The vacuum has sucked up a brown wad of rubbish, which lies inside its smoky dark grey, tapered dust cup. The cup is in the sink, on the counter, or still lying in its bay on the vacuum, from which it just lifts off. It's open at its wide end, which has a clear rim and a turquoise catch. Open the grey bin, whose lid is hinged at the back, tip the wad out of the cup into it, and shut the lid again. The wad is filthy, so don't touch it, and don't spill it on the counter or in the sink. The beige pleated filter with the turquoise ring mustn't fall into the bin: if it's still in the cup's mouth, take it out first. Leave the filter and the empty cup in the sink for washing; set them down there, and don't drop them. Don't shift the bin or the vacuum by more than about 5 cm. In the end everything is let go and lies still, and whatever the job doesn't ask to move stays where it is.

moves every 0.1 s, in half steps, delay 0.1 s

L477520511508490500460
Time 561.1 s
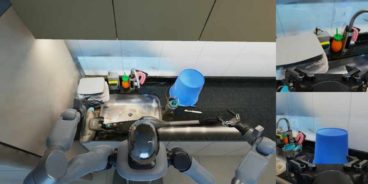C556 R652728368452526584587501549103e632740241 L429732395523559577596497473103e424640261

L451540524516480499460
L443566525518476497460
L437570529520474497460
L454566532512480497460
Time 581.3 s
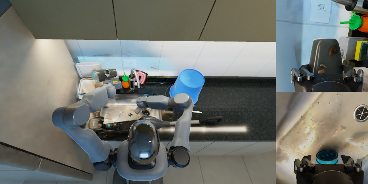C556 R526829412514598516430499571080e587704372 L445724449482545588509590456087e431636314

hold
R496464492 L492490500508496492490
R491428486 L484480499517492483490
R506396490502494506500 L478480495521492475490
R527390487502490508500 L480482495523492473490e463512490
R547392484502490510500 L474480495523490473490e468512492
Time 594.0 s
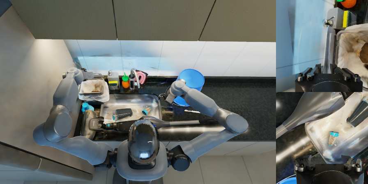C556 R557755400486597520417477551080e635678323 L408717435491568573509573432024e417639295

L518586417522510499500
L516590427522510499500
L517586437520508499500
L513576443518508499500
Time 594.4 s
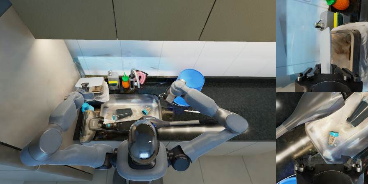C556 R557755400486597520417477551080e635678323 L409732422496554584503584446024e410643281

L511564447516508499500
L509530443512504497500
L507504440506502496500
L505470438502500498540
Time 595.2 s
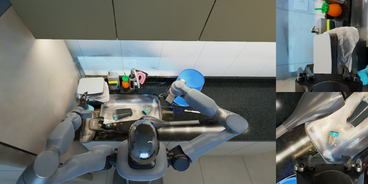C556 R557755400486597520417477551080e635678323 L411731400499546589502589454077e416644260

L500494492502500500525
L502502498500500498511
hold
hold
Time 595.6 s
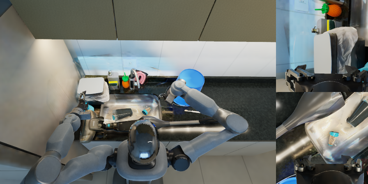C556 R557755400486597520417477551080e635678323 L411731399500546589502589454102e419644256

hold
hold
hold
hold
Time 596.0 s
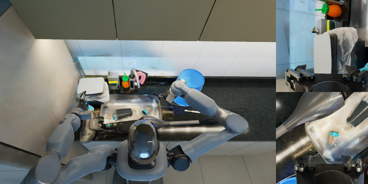C556 R557755400486597520417477551080e635678323 L411731399500546589502589454102e419645256

hold
hold
hold
hold
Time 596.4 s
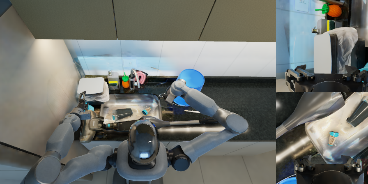C556 R557755400486597520417477551080e635678323 L411731399500546589502589454102e419645256

hold
hold
hold
hold
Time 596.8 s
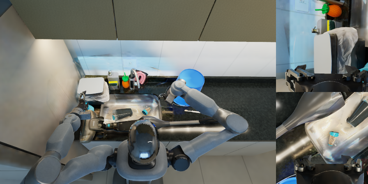C556 R557755400486597520417477551080e635678323 L411731399500546589502589454102e419645256

done
